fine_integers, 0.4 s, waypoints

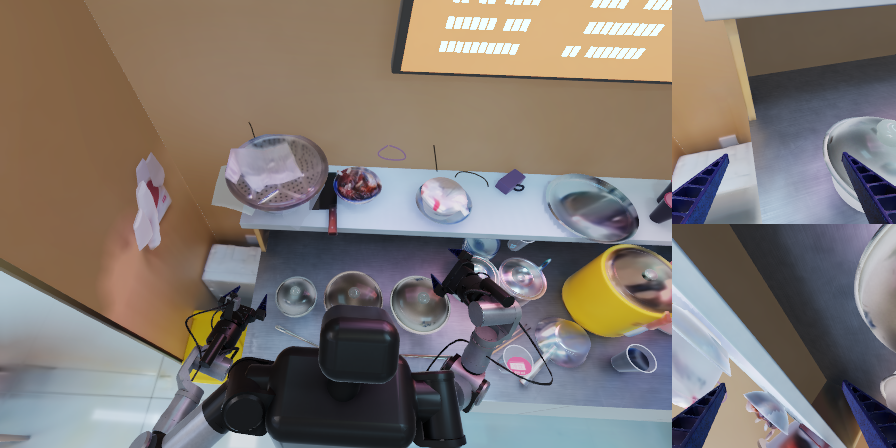R 438 -329 296, 78 19 -60, -61 47 -64, 103. L 343 329 176, 94 -23 -27, -25 -97 -1, 103. Camera -96 19 1336, 54 2 -84, 5 -100 1
43786,-32888,29624,-12379,18711,-3768,10340,34281,32853,17613,23763,-3092,18098,10340

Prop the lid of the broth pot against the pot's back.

40713,-32075,27491,-8357,20190,-740,8737,34281,32853,17613,23763,-3092,18098,10340
